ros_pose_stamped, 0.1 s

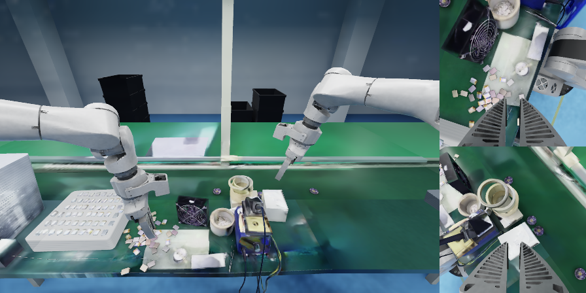R 470 -220 218, 15 22 -96, 82 -57 0, 23. L 275 254 132, 3 -8 -100, -94 -34 0, 26. Base. Camera -123 27 652, 89 0 -46, 0 -100 0
right_pose: {position: {x: 0.4697, y: -0.2204, z: 0.2177}, orientation: {x: -0.879, y: -0.458, z: -0.118, w: 0.061}}
right_gripper: {position: 0.0235}
left_pose: {position: {x: 0.2753, y: 0.2540, z: 0.1322}, orientation: {x: 0.817, y: -0.576, z: 0.037, w: 0.024}}
left_gripper: {position: 0.0262}
base: {forward: 0.0000, left: 0.0000, turn_left: 0.000}

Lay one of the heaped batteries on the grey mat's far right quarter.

right_pose: {position: {x: 0.4696, y: -0.2205, z: 0.2178}, orientation: {x: -0.879, y: -0.459, z: -0.119, w: 0.062}}
right_gripper: {position: 0.0234}
left_pose: {position: {x: 0.2752, y: 0.2542, z: 0.1323}, orientation: {x: 0.817, y: -0.575, z: 0.037, w: 0.023}}
left_gripper: {position: 0.0269}
base: {forward: 0.0101, left: -0.0007, turn_left: -0.001}
